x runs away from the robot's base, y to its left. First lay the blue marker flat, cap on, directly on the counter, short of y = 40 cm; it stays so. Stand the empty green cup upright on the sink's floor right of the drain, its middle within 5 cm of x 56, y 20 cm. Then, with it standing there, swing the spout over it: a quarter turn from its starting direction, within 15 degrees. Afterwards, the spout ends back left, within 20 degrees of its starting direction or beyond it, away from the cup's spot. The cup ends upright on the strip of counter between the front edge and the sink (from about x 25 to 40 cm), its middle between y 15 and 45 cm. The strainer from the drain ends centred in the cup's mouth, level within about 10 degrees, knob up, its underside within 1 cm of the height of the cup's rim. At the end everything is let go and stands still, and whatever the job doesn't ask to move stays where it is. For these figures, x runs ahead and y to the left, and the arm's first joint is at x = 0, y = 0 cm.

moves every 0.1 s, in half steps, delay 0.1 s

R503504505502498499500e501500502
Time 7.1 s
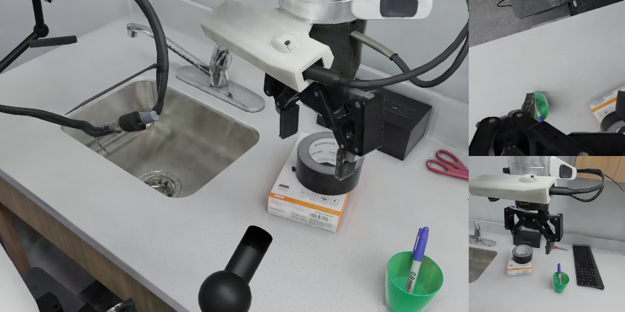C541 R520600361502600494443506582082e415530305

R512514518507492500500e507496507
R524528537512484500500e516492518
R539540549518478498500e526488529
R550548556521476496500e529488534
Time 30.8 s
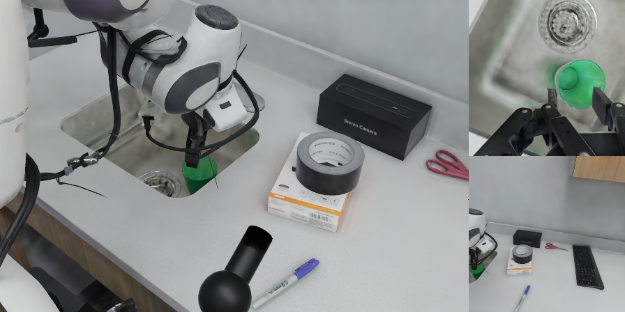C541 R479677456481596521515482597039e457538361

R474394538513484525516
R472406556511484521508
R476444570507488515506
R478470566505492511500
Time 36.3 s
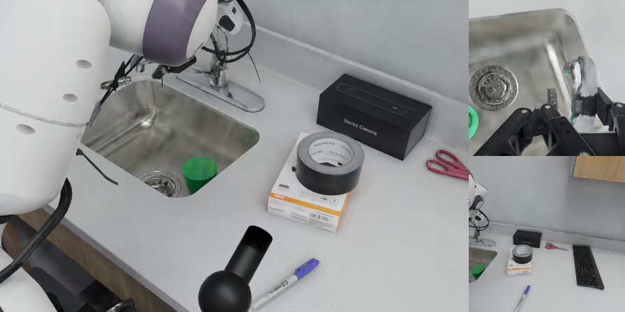C541 R457648488440580502453462580040e468556377

R544502457509482503500
R542502461508484502500
R548500467508486502500
R543500475511486502500
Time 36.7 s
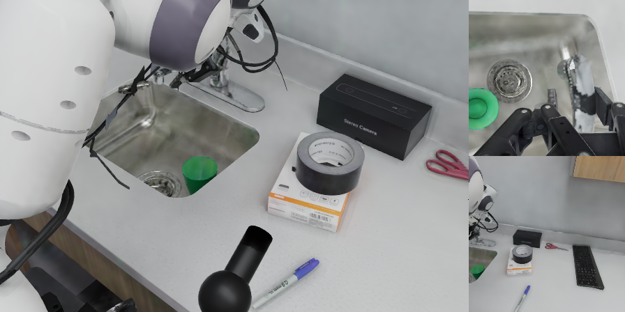C541 R466648481438579499445457571040e472554373

R546500475509488503500
R530500483505494504500
R519500493504496502500
R517500496507494503500
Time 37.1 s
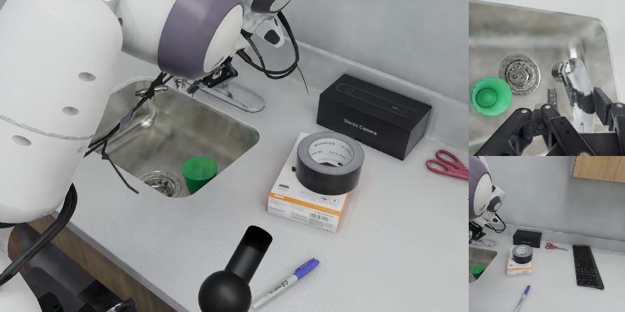C541 R473648476437577499441452565040e475555371

R526500493507496503500
R525502494505498504500
R517502496504496502500
R512502500
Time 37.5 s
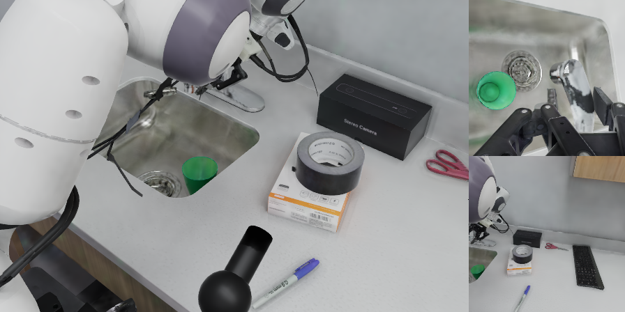C541 R478648475435576500440449561040e477556370

R515502497503498501500
R517502496504498502500
R517502496
R509502499
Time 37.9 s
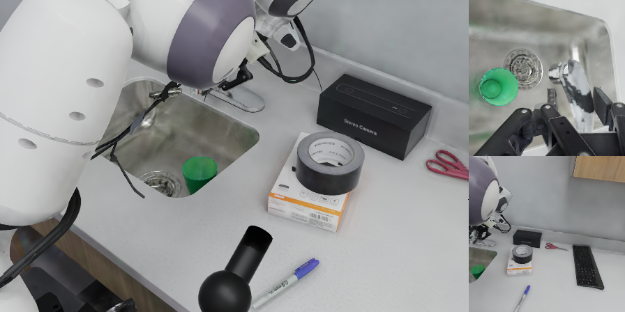C541 R480648474435576500439447560040e477556370

hold
hold
hold
R473502510495504496500
R444502520491510494500
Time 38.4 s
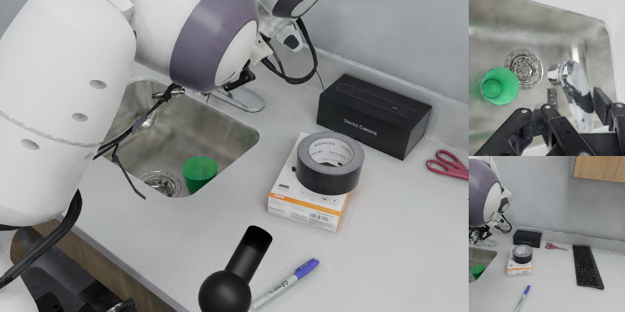C541 R480648475435576500440448561040e477556371

R421500525487512491500
R449496516491510494500
R460494523492512498500
R457494533490518499500
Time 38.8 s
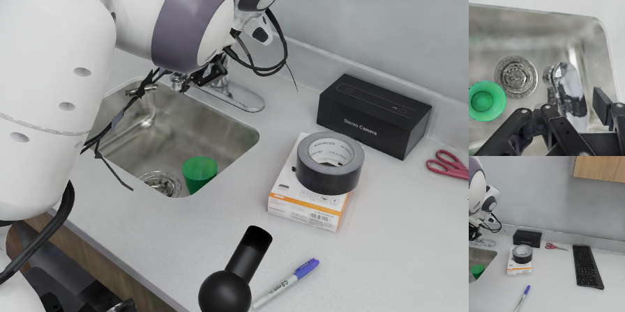C541 R469649478438579499442456568040e472554373

R435496547489520498500
R451496539493514497500
R467494538496516500500
R472494545494522502500
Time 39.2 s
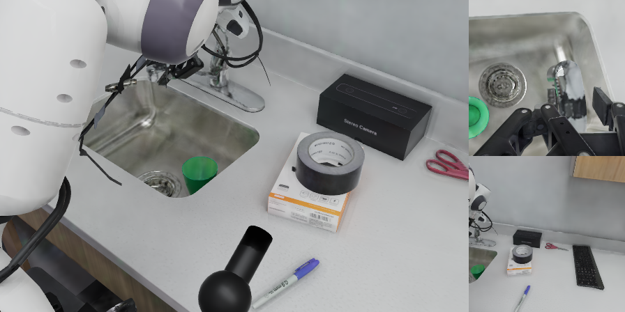C541 R459649486440580501451462579040e467555377

R453496564493524500500
R463498545494514499500
R478496543497516502500
R488496551496524505500
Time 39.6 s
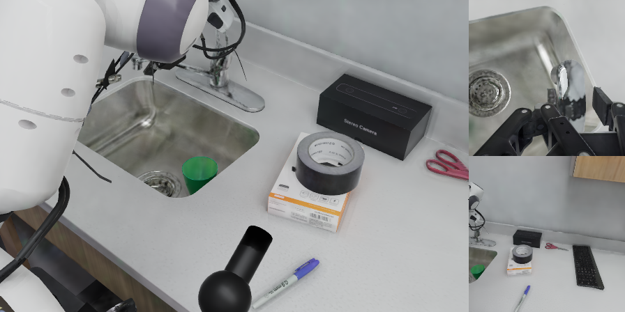C541 R452649495440580505462466586040e465558381

R474496567496526505500
R474498574498526504500
R486498574499526506500
R493496566499524506500
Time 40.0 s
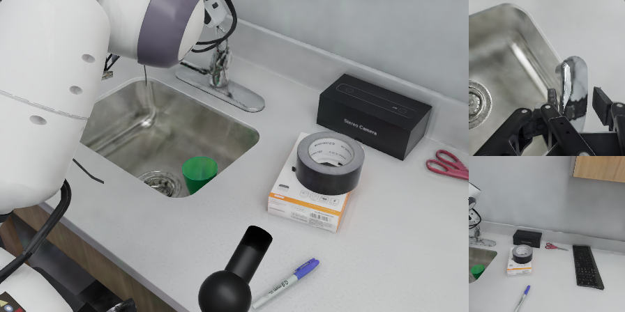C541 R448649509440578515481467593040e464563385

R500496567502526506500
R503496572504530507500
R505496563504526507500
R527464516501512502505
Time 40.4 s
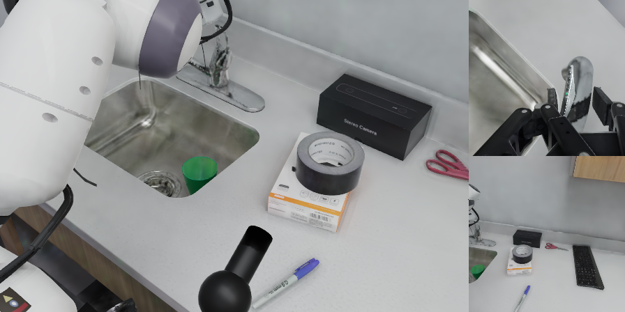C541 R448649522441576528500466594040e463566388

R550428475500502500505
R541408431
R512422409497502499500
R488444403
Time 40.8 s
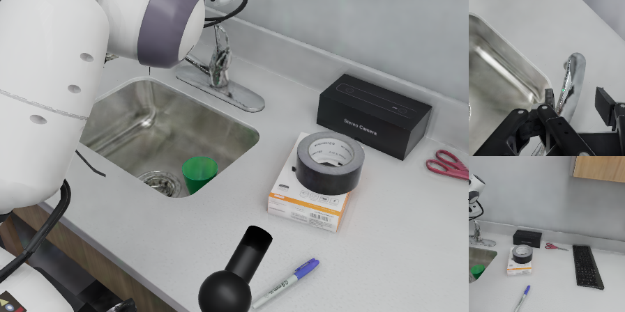C541 R456634512441576528501467594045e463557381

R488440408500504496500
R498462442
R499490479
R493510507
